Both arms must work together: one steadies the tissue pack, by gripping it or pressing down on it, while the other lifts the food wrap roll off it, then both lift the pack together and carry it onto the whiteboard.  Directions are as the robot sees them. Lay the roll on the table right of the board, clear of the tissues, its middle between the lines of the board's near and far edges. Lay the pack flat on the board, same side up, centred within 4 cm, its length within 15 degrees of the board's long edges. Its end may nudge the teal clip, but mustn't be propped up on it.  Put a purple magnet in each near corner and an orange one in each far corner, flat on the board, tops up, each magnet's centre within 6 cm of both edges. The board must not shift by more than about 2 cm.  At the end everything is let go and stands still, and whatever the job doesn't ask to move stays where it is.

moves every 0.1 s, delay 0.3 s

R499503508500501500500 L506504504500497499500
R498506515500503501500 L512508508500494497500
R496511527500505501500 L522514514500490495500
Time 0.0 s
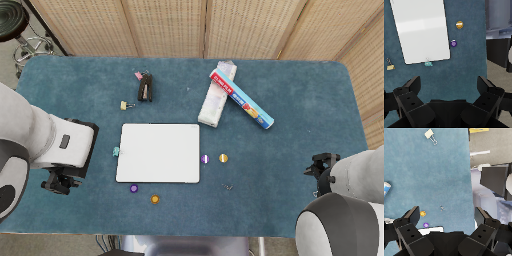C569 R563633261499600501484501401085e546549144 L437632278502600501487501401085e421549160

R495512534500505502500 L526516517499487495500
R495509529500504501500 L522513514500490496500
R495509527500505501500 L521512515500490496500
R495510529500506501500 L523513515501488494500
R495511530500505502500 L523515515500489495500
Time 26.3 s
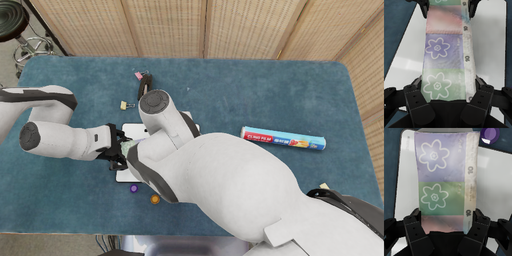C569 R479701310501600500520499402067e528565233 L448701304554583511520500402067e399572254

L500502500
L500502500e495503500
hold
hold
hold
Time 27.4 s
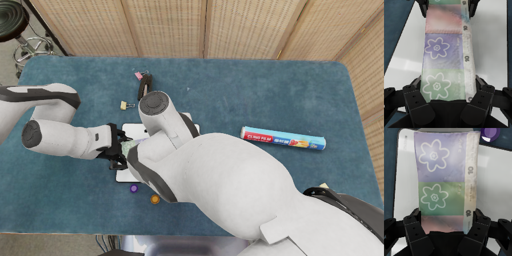C569 R478702310501600500518500402067e527566233 L448703304554584509518499402068e398574255

R499500500500500501518 L500499501500500500516
R499500500500501501518 L500499501500500500516
R499498500500500501518 L499498500500500500516
R501496499499500500512 L498497499501501500510
R502486499 L490486497e494492490
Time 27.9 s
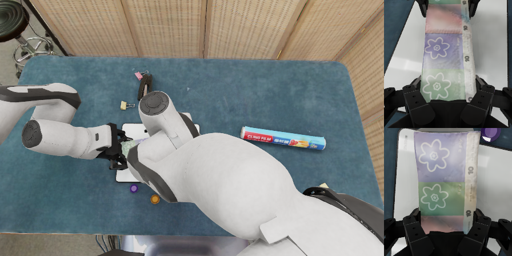C569 R478702310500600500518500402070e527566233 L448703304554584509518499402071e398574255

R502478499 L483476496e488487482
R504474498 L482473495501495501500
R507475496499502500500 L488480495501490501500
R518482493499506500491 L498490492500485500500
R527484490499508499491 L500494493501482500500
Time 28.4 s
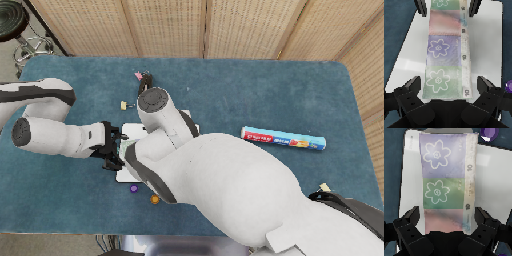C569 R477697310500600500518500402085e528564231 L444697304554583510520499402085e395571251

R534486488500509499485 L498495494501482501500
R534486487500510500491 L498496493501483501500
R523490491500507500494 L500497496501490501500
R523491491499507500491 L501498496501489501500
R526490491499509500491 L501498495500485501500
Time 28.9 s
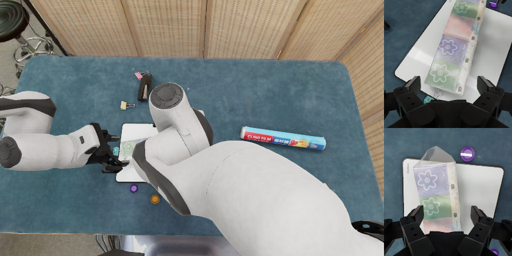C569 R488688307500600500506500400070e533556224 L442692302549583526548498412085e391563238

R525491491499507500491 L500498493500489502500
R526492490500507500491 L500499489500489501500
R526496489500510500491 L501498493499485502500
R523497490500507500494 L502499493500489502500e478507473
R520503492500507500494 L502501485498490503492
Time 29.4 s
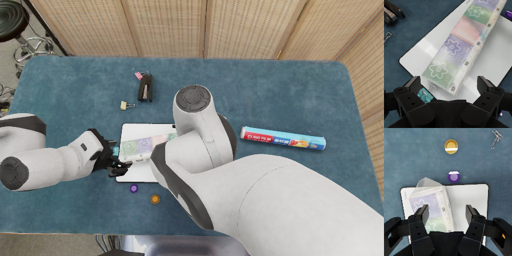C569 R500684303500600500492500400056e538551217 L442690300541584536567499426085e383560226

R517511492499509500494 L503499488497485503492
R517523493499508500495 L507499478495483505486
R510527497500506500500 L506501470493484505492
R500522500500503500500 L505502470491484506485
R500515500500502500500 L508501471491484506491
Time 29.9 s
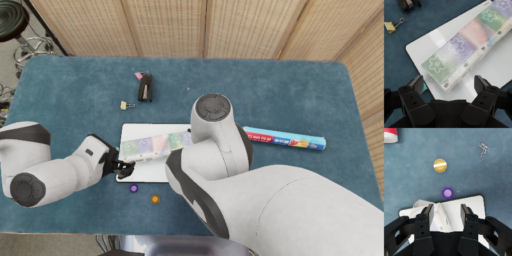C569 R511687299500600500477500403042e540550215 L444689295528586542584499446075e377561215

R503503501 L508503471490484505484e534478491
R502500499 L505503471490485503492e524486488
R501499499 L503508474487487503488
R501499499 L503512477486490503494
R501499499 L503510487490495503495
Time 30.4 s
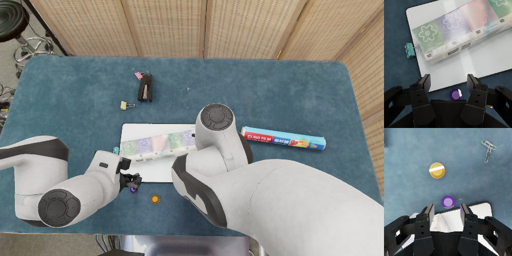C569 R512695299500600501473501404042e539553220 L447690281510594534597499475053e390551209

R501499499 L502511493491498502500
R501499499 L498514495491499501500
R501499499 L498515496490500501500e498505521
L500511497493500501500e493507516
L499509496493500501500
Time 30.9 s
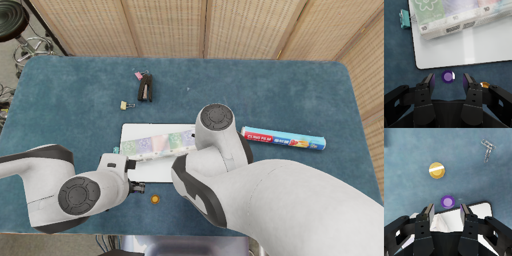C569 R512695299500600500473500404042e539553220 L449694274503599517599499489044e395549211

L498509497494501501500
L498509497494501501500
L499509497494501501500
L499507497495501500500
L498504498
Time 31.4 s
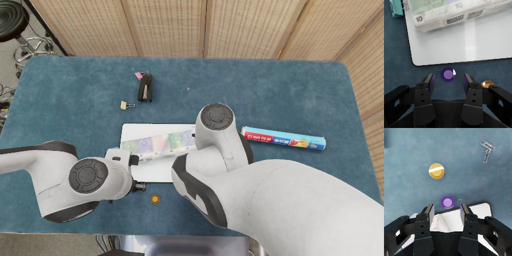C569 R512695299500600500473500404042e539552220 L449699273501600506600499491044e393552218

L498502498
L498502497
L498502497
L498502497
L499501498
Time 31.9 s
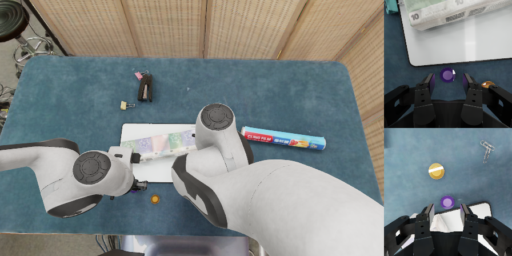C569 R512695299500600500473500404042e539552220 L449701273501600501600499491044e391554221

hold
hold
hold
hold
hold
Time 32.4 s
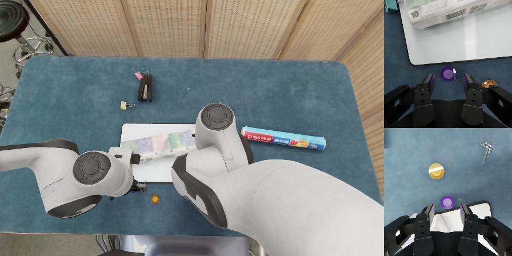C569 R512695299500600500473500404042e539553220 L449701272501600501599499490044e391554222

R501504500 L500503499
R501509500 L500506499
R501514501 L500507500
R500516502 L500507501
R500509502 L500504501
R500507502 L500504500
R501508502 L500504501
R501510502 L500505501
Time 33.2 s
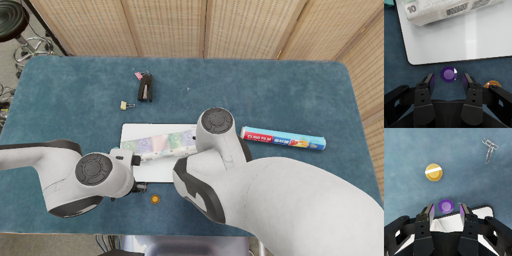C569 R512700298499600500472500404042e539554223 L448704272501600500599499490044e392554224

R500508502 L502503501
R500505503 L501503501
R500506502 L501504501
R500509502 L501505501
R500509502 L501504501
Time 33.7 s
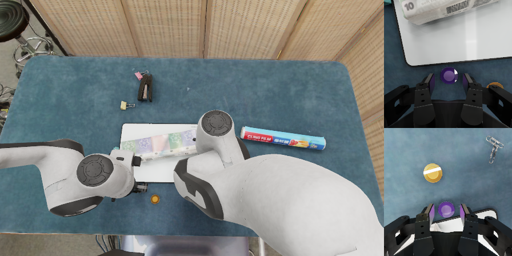C569 R513703298499600500473500404042e538556225 L448705272500600500599500490044e392555227

R500504502500500499460 L501502500501500500460
R500501502500500499460 L501501501501500500460e494504501
R500500502500500499462 L501500501500500500460e494504500
R501501501500500500472 L500500501500500500469
R501501501500500500473 L500500501500500500473
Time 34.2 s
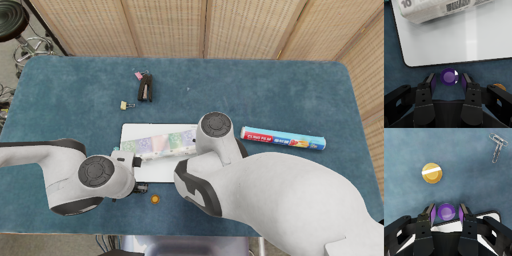C569 R512706298499600500473500404033e538557227 L448707272500600501599500490035e391556228

R500501501500500500473 L500500500500500500473
R500501501500499500473 L500500500500500500473
hold
hold
hold
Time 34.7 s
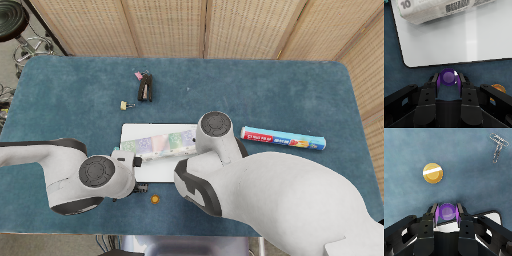C569 R513706299500600500472500404027e538557227 L448707272500600501599500490027e390557228

hold
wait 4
R499491499 L500489500
R499480499 L500477501
R491471488 L492471507
R482470477 L486473513
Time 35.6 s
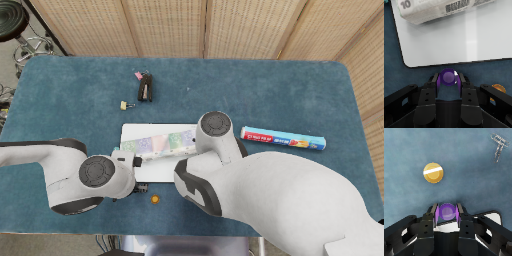C569 R513706299500600500473500404027e538558227 L448707272500600501599500490027e390557228

R476483468 L486486516
R477493471 L489497514
R485498479 L494504508
R491505488 L493507512
R495510492 L490511512
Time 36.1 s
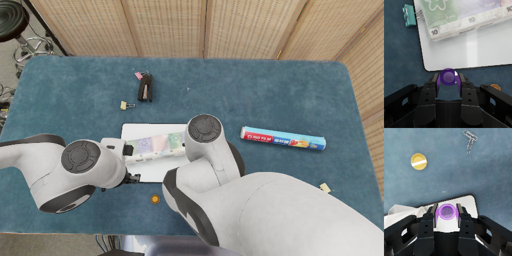C569 R505695290500600500473500404027e537551217 L444696278501600501599500490027e387554216

R497514494 L491513512
R496511495 L495509510
R498504497 L498506506
R499503499 L498506503
R501505500 L500508500
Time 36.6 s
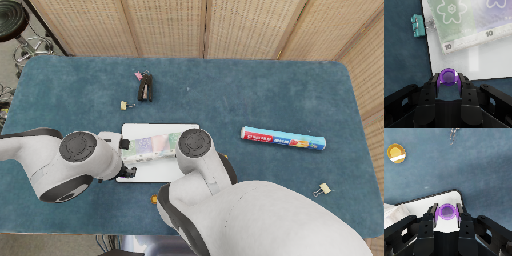C569 R500700285500600499473499404027e535552217 L440700283500600501599500490027e387556221

R501507500 L501508501
R500506500 L500508502
R499504500 L499507502
R499504500 L500507501
R500502500 L501504501
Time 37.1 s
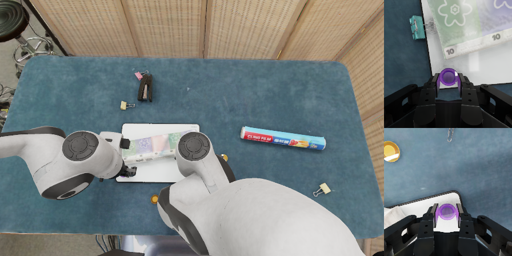C569 R500703284500600499473499404027e534553219 L439703284500600500599500490027e386558225

L501502501
hold
hold
hold
hold
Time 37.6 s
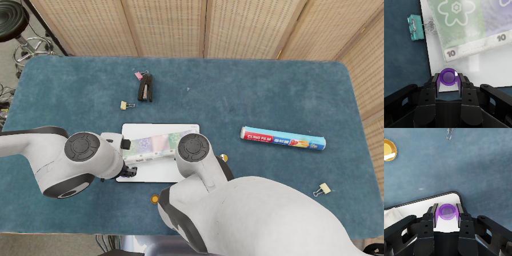C569 R500704284500600500473500404027e534554220 L439705284500600500599500490027e385559227

hold
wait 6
R500500500500500500515 L500499500500500500515
R500500500500500500515 L500499500500500500515
R500498500500500500515 L500497500500500500515
R500496500500500500508 L500496499500500500508
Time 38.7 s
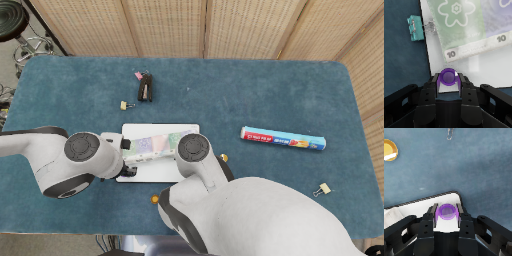C569 R500704284500600500473500404027e534554220 L439705285500600501599500490027e386559227

R504485503500504500500 L503484497
R508475505500508500500 L506474494
R517479510500511500500 L516479486
R524491512499512500500 L524491479
R525502514499511500500 L528497479
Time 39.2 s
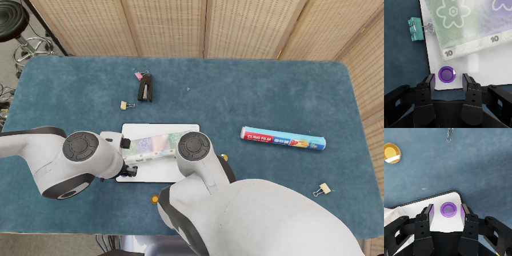C569 R501700285500600500469500405042e535552218 L440701284501600501599499490042e387557225

R523501516500511500500 L526497482
R522499516500512500500 L525498482
R524502515500512500500 L529500478
R515503510500507501500 L517500488
R511503509500506501500 L513501491
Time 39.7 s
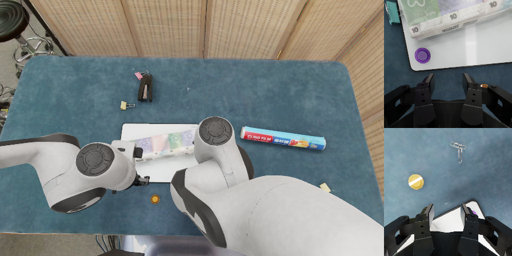C569 R513696292500600500449500414042e539550216 L452697275500600501599500489042e393552220

R510502509500507501500 L513501491
R515503512500507500500 L518501487
R513503510500506500500 L515501490
R507503506500505500500 L510500494
R505502505500504501500 L507501495
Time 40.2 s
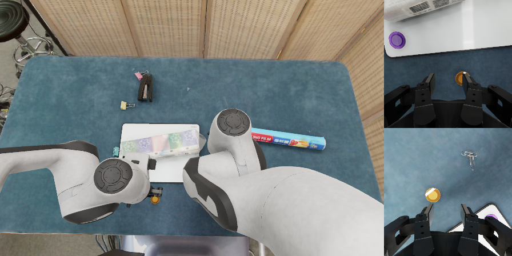C569 R522696297500600500437500423042e541551218 L462698267500600501599500489042e398551223

R505504504 L505503497
R504507504500502500500 L504505498
R502508503500503500500 L504506498
R502508504 L504506499e503503509
R503507504500502500500 L503506499e501504509
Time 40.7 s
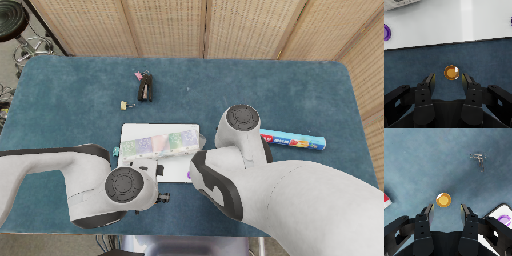C569 R527697299500600500431500428042e541552220 L466699264500600501599500490042e403550225

R502505504 L502504500
R500503502
R499501502
hold
hold
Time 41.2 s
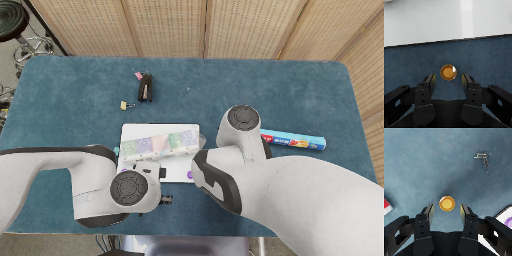C569 R528700300501600500429500430042e541554222 L468701263500600501599500490042e405550228

hold
hold
hold
hold
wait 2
R500503500 L500503500
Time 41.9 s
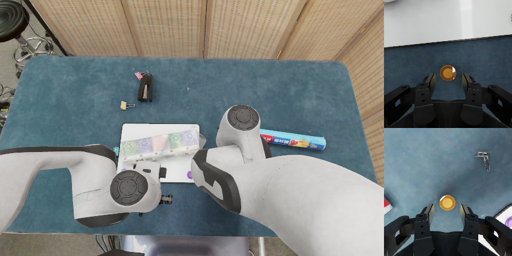C569 R528700300500600500429500430042e541554223 L468701263500600501599500490042e405551228

R500506500 L499506501
R500509500 L500509501
R500508500 L501508502
R500506500 L501507501
R500506501 L501506501
R500507501 L500506500
R500507500 L501506500
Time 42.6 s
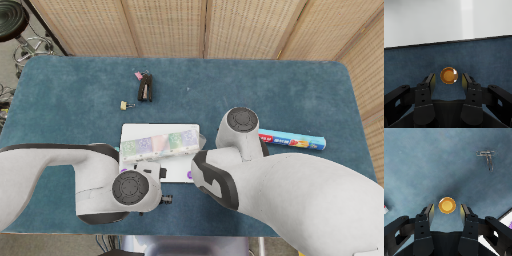C569 R528703300500600500429500430042e540556225 L467704263500600501599500490042e406552232

R500504500500500500460 L501503501500500499460
R500500500500500500460 L501501501500500499460
R500499500500500500461 L500500500500500500461
R500499500500500500471 L500500500500500500471
R500500500500500500473 L500500500500500500473
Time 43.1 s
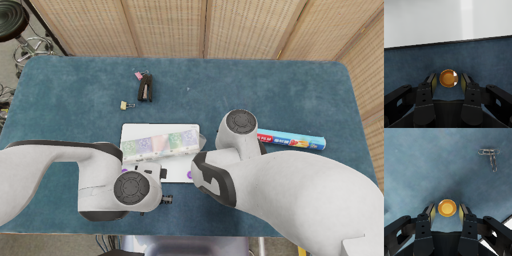C569 R528706300500600500429500430034e540557227 L467707263500600501599500490034e406554236

R500500499500500500473 L500500500500500500473
R500500499500500500473 L500500500500500500473
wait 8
R500488500 L499486501
R500475500 L498472503
R496459504500503500490 L488465520
R492453508499505500490 L481467534
R485469513499508500490 L482476541
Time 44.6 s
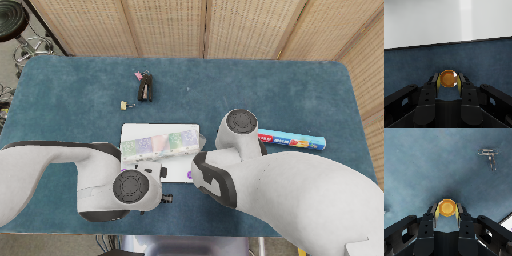C569 R528704300500600500429500430027e540556225 L468704264501600501599499490027e405553233

R482486517499510499490 L485487534
R481497518500510499490 L489494527
R487497513500506499490 L493494521
R487494514500507499490 L489495523
R485497516499510499490 L488496525
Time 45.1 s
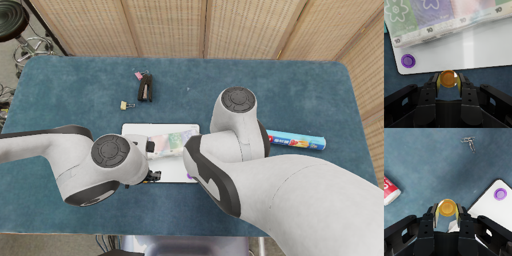C569 R522688305499600500421499439027e541551217 L460693279501600501599499490027e394552223

R479498520499511499490 L486494534
R485499515499507500490 L491495524e500502506
R488498514500507500490 L492497521e503501506
R485497516500510500490 L489496526
R478497520500511499490 L486493535
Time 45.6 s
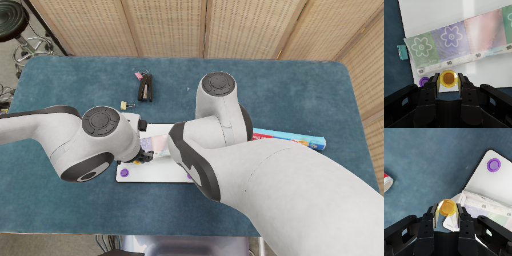C569 R512686314500600500412500453027e537554222 L453689295500600501599500490027e392555226

R484498515499507499490 L490496523
R488500514499507499490 L492498521
R486500516500510499490 L489499526
R478501520500510499490 L486497536
R485502513500506499490 L491499522e500506510
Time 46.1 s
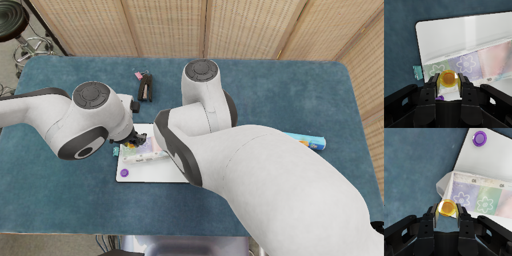C569 R504685321500600500405500467027e533558226 L448688307500600501599500490027e391558230

R494512510500504500490 L493506519e502507513
R496521509500505500490 L492512522
R491525510500505500490 L490514529
R492524507 L493520519
R497518504 L496521508
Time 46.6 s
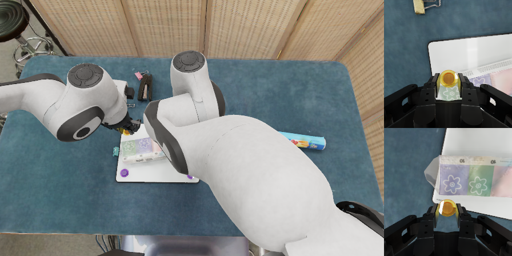C569 R498687327500600500402500480027e529563231 L442689320500600501599500490027e390562236

R501517502 L500519505
R500515502 L500514506
R499509502 L499508505e504503506
R499506503 L500507503e504501504
R500506502 L501506501
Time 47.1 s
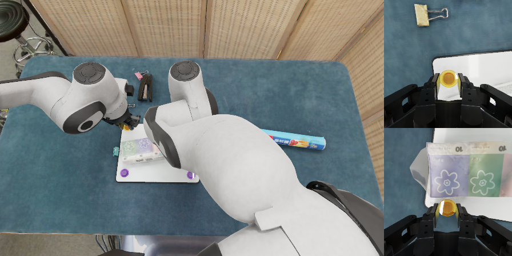C569 R496699329500600500401500483027e526569236 L440699326500600500599500490027e388569244

R500508502 L501506501
R500508502 L501506502
R499506502 L501507502
R500506502 L501507502
R500505502 L501505502
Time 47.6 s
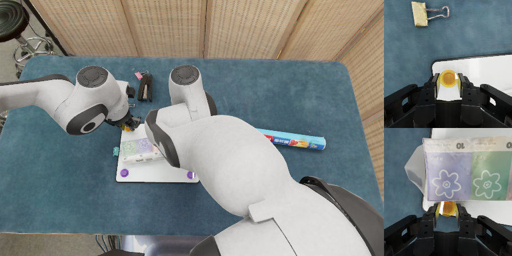C569 R495702329500600500401500483027e525572238 L439703327500600500599500490027e389571247

R500503502 L501502502
R499501502 L501499502
L501498502
L501499502
hold
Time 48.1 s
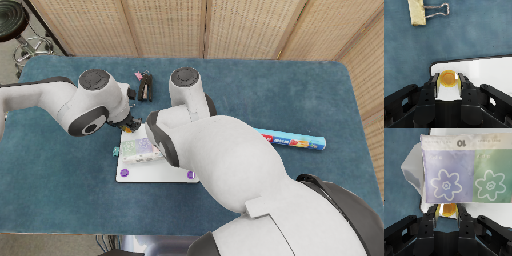C569 R495704329500600500401500483027e525573239 L439706327500600500599500490027e389573248

hold
hold
hold
hold
hold
R501500500500501500515 L500499500500500500515
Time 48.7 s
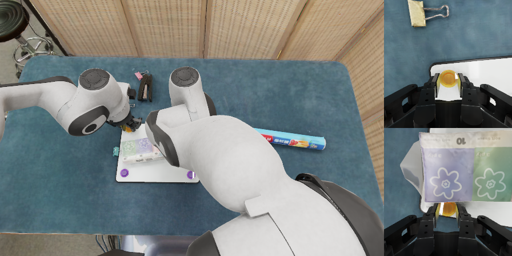C569 R495705329500600500401500483027e525573239 L440706327500600500599500490027e389573248

R501500500500501500515 L500499500500500500515
R500498500500500500515 L499497500500500500515
R499496499500500500508 L499496499500500500508
R500483499 L499484499
R501471499 L500472498
R503458498 L497458498
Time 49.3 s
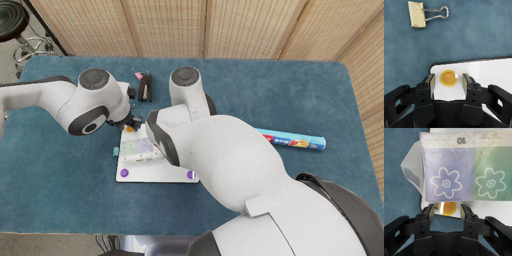C569 R495704330500600500401500484042e525572238 L440705328501600501599499490042e389572247

R505455498 L496454497
R512458498 L488456497e511472472
R519460498 L482459497e512474472
R520470498 L482468497
R516477498 L488476496
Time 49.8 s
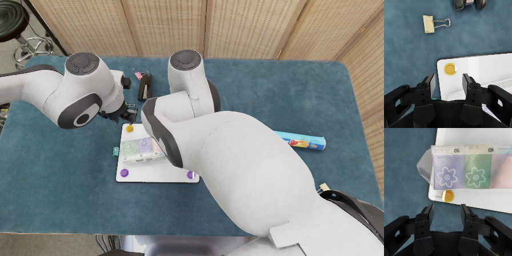C569 R496687330499600500401499484042e528565232 L438688328500600501599500490042e390564239

R507491498 L496491497
R502499498 L499498497
R500502499 L502501498
hold
hold
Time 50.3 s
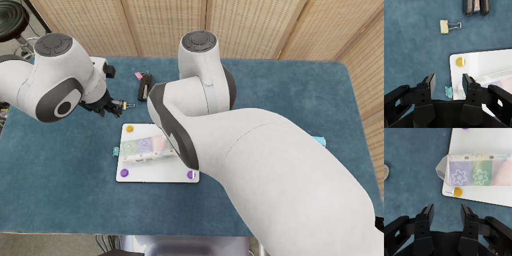C569 R503674330499600500401499484042e532559227 L432675328500600501599500490042e393557230

hold
hold
hold
hold
hold
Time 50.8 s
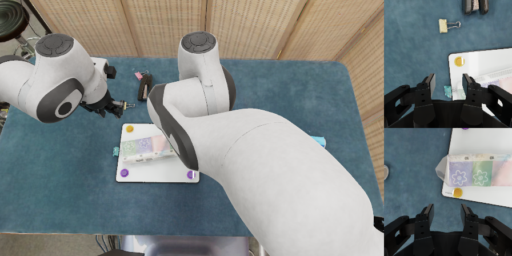C569 R503675329500600500401500484042e532559227 L432676328501600501599499490042e393557230

hold
hold
hold
hold
hold
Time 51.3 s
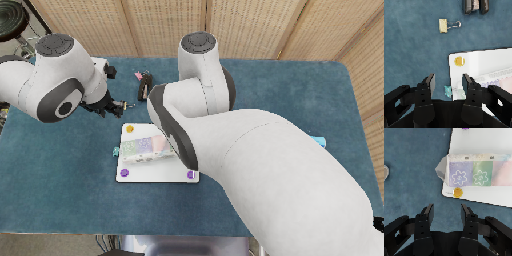C569 R503675329500600500401500484042e532559227 L432676327500600501599500490042e393557230

hold
hold
hold
hold
hold
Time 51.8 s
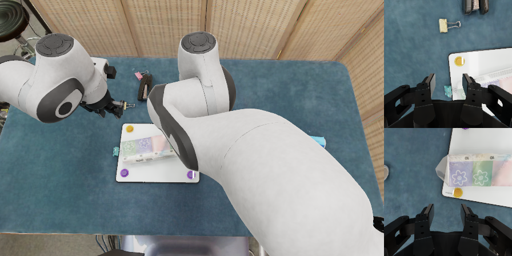C569 R503675329500600500401500484042e532559227 L432676327500600501599500490042e393557230

hold
hold
hold
hold
hold
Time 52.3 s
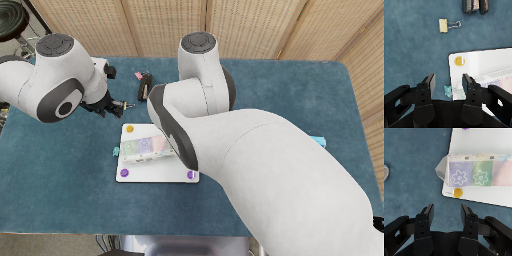C569 R503675329500600500401500484042e532559227 L432676327500600501599500490042e393557230

done
